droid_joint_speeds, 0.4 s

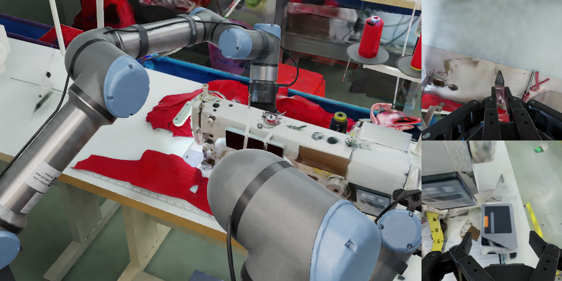R joints -92 -120 -114 1 99 -13, 677 -416 79, 60 14 -79, 24 -97 0, 87. L joints -93 -148 -43 -103 70 -38, 724 43 61, -40 -33 -86, 63 -78 0, 15. Camera -138 -634 1032, 53 53 -66, 71 -70 0

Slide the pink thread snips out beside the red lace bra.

[-0.09, 0.48, -0.26, -0.24, 0.06, -0.08, 0.00, 0.01, -0.07, 0.28, -0.14, 0.20, 0.21, 1.00]
